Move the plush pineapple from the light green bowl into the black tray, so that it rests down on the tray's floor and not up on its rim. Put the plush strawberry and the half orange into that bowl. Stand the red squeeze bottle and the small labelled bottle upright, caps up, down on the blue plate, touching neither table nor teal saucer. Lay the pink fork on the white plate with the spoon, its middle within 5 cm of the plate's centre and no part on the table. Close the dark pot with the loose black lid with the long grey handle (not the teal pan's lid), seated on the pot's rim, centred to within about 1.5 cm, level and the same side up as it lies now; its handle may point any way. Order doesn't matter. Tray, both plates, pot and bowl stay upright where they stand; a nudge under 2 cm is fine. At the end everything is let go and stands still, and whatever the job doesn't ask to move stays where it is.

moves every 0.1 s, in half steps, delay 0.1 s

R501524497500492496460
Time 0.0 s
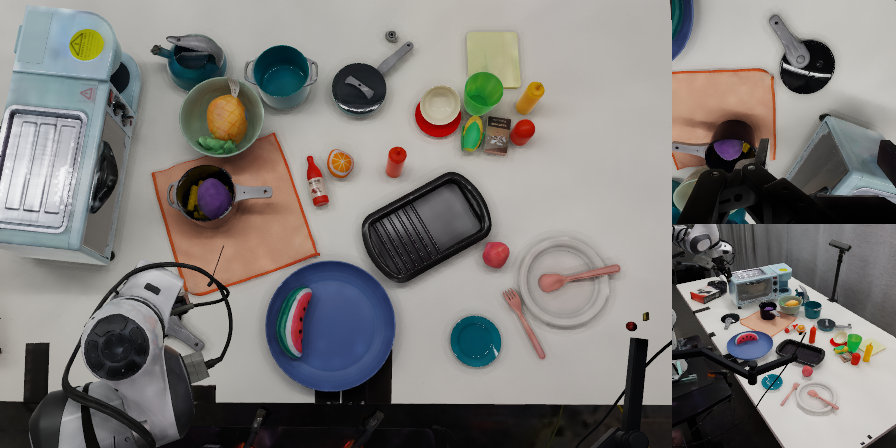C578 R420776273481596519406488469088e477687153

R503550493497482492460
R503572493496478490462
R502572496498476489473
R501562494498480489483
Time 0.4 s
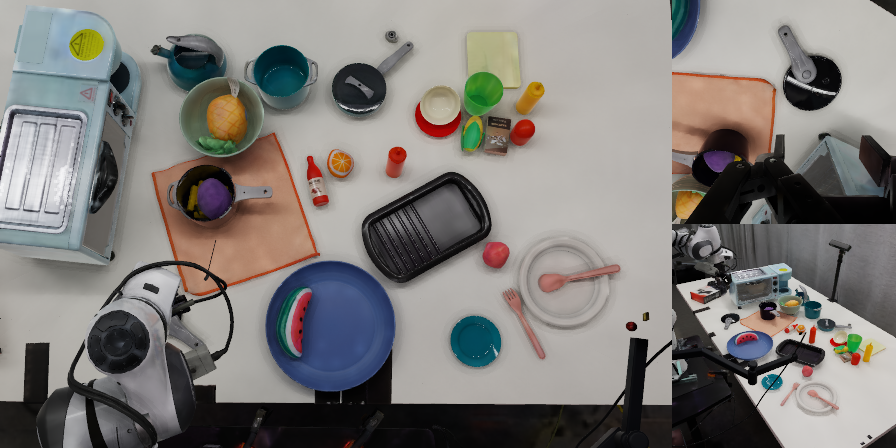C578 R421786272485598515410493457060e476685158

R501562494496480490493
R501566494496476490500
R502564496497478492500
R501564494497478492500
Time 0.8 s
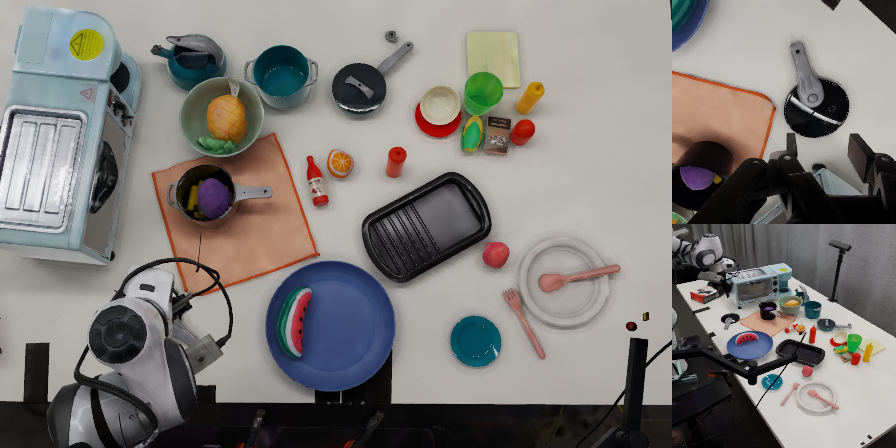C578 R421800270490599511418498442047e473684166

R503566493495476492500
R501564494495480492500
R502566496496480493500
R501562494496478493500
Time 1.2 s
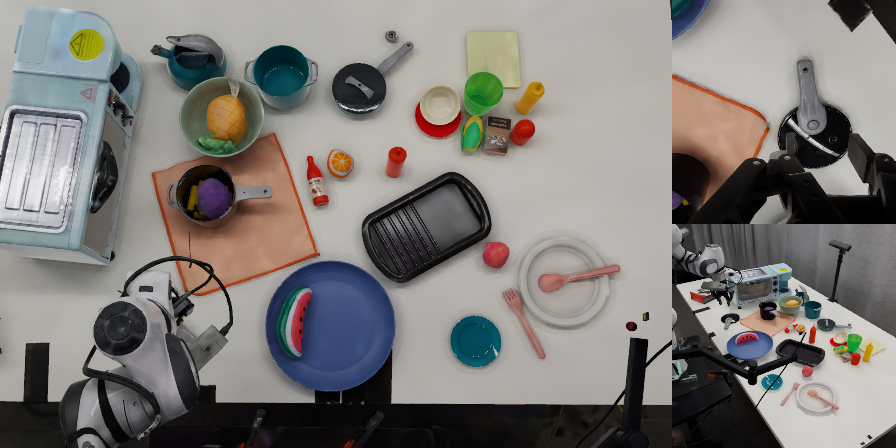C578 R422813268494600506429500430047e470684177

R503562493496478493500
R500536500497488495500
R498526501498494497500
R500524500499494498500
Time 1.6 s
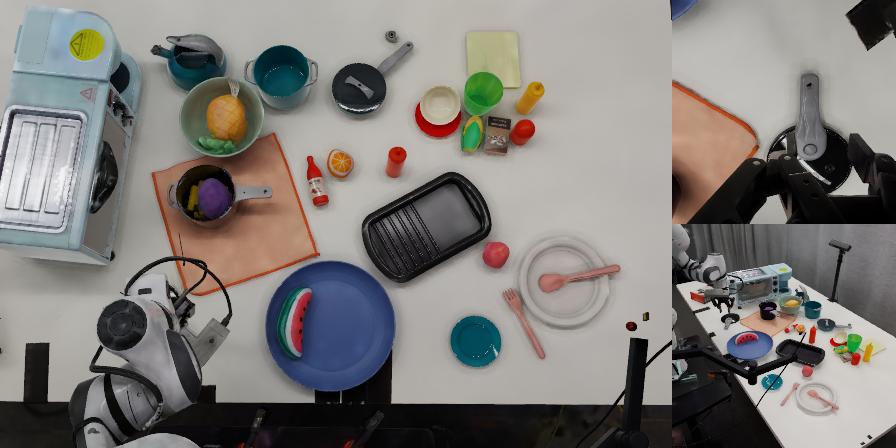C578 R422824267498600502438501422047e467685186

R502536499499494498500
R501530502499496498500
R503520501499496498500
R501514502
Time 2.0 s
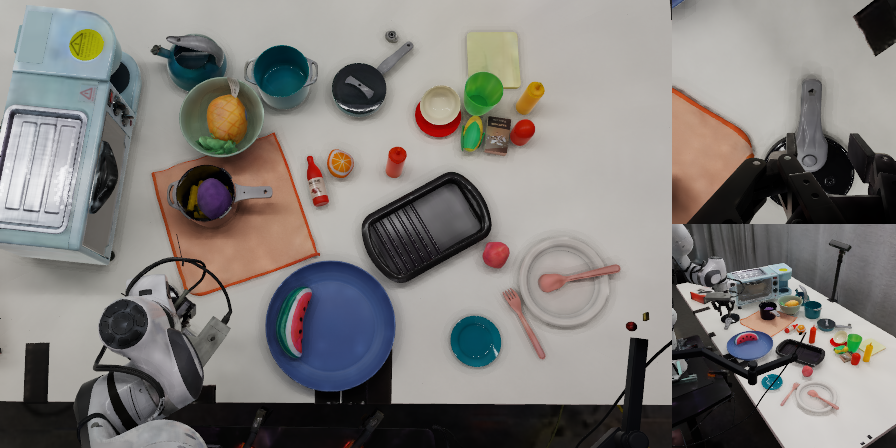C578 R422829267499600501441500420047e465686190

R501516502500496500500
R501516502
R503516501499498498500
R503514501
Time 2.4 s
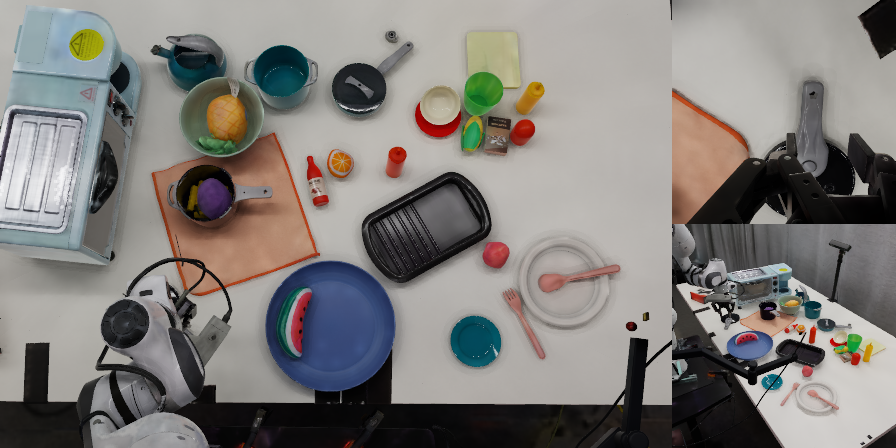C578 R422832266499600501442500418047e464687193

R501508502
hold
hold
hold
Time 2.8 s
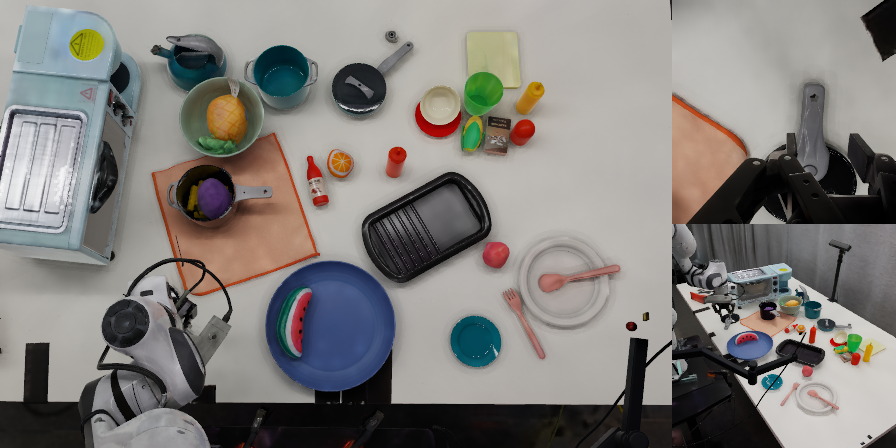C578 R422833266500600500443500418047e464687195

R504518500
R509534499500502500500
R507530500
R504524502
R498518501
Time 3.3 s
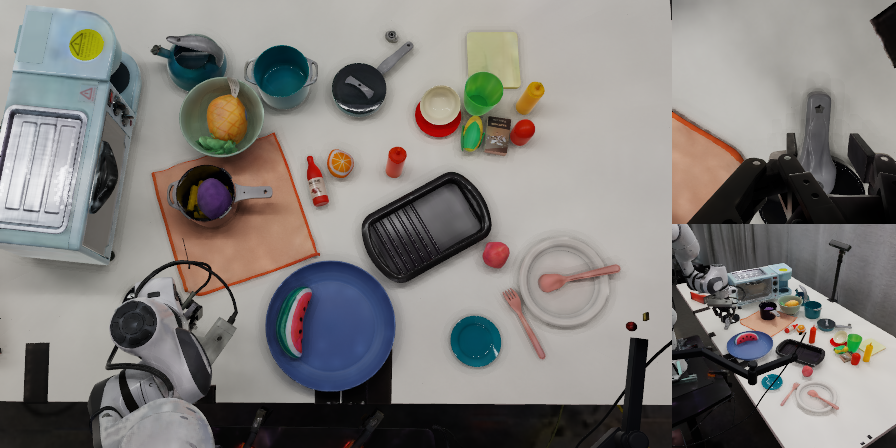C578 R424839266500600500442500419047e463688199

R500526500
R500524500
R501516502
R498512501
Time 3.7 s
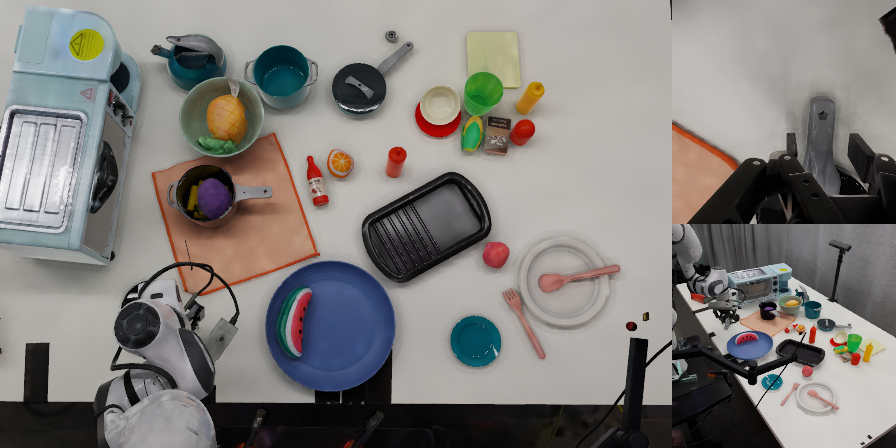C578 R424843266500600500442500419047e462690203

R498516501500502500500
R498516501
R500512500
R500506500500500500460
